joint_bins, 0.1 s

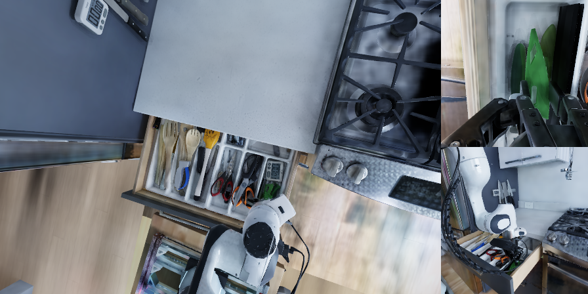R joints -15 15 -5 -153 -21 170 -5, 384 -137 -94, -2 -11 -99, -8 99 -10, 27. Camera 580 -33 663, -7 18 -98, 31 -93 -19

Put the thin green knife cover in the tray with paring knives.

129 130 127 129 128 130 129 0
